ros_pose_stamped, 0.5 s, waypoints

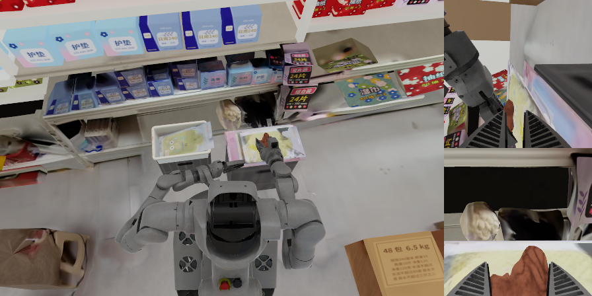R 518 -217 552, 84 8 -53, 10 -99 0, 68. L 373 -88 568, 34 -92 -20, -6 19 -98, 20. Camera -197 41 1818, 47 -2 -88, -3 -100 1
right_pose: {position: {x: 0.5181, y: -0.2168, z: 0.5525}, orientation: {x: -0.873, y: -0.045, z: -0.485, w: 0.023}}
right_gripper: {position: 0.0680}
left_pose: {position: {x: 0.3729, y: -0.0878, z: 0.5680}, orientation: {x: -0.134, y: 0.762, z: -0.624, w: 0.114}}
left_gripper: {position: 0.0201}

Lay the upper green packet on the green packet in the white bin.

right_pose: {position: {x: 0.5173, y: -0.2213, z: 0.5895}, orientation: {x: -0.874, y: -0.045, z: -0.483, w: 0.023}}
right_gripper: {position: 0.0268}
left_pose: {position: {x: 0.3716, y: -0.0992, z: 0.5348}, orientation: {x: -0.127, y: 0.711, z: -0.681, w: 0.121}}
left_gripper: {position: 0.0202}
